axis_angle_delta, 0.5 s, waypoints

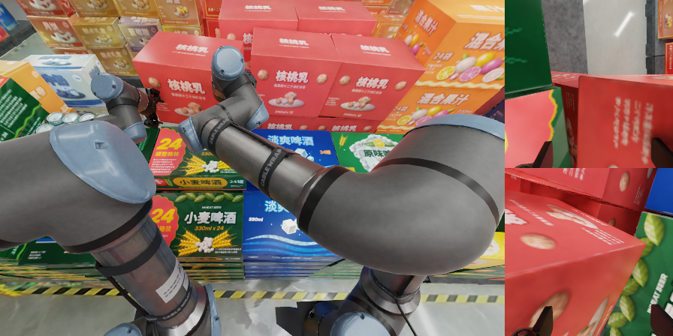R 724 70 1183, 58 15 -80, -78 -20 -60, 88. L 773 341 1093, 60 -7 -80, 79 -10 60, 87. Camera 90 -10 1671, 56 -4 -83, -4 -100 2

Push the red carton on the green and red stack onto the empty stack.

right position: 0.2 0.0 -0.1
left position: 0.7 -0.1 -0.1; rotation: -0.36 0.37 -0.85 0.2; gripper: 8.8
